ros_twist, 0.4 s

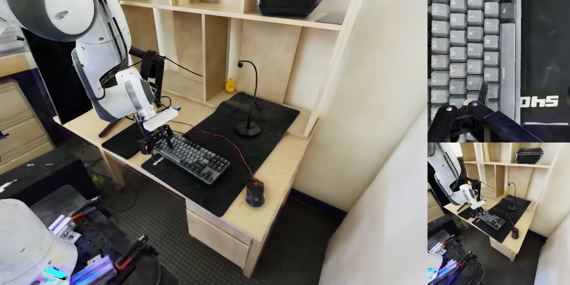R 478 65 39, 0 -35 -94, -100 5 -2, 88. Camera 67 -469 631, 64 44 -63, 57 -82 1

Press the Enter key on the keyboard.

twist: {linear: {x: 0.011, y: -0.143, z: -0.001}, angular: {x: 0.00, y: 0.00, z: 0.00}}
gripper: {position: 0.088}
